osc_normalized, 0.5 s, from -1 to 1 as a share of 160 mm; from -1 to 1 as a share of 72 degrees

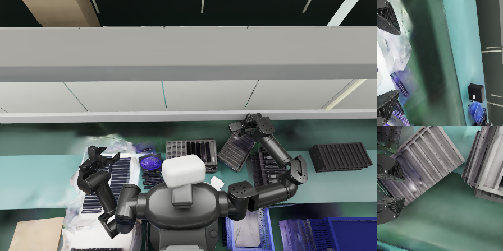R 478 -374 261, 19 8 -98, 94 27 20, 27. L 376 442 245, 75 -31 -58, -37 -93 1, 92. Camera -91 -12 1440, 47 -2 -88, -2 -100 1

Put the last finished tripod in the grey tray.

[0.303, -0.494, -0.140, 0.004, -0.001, -0.464, 0.43, 0.000, 0.000, 0.000, 0.000, 0.000, 0.000, -1.00]
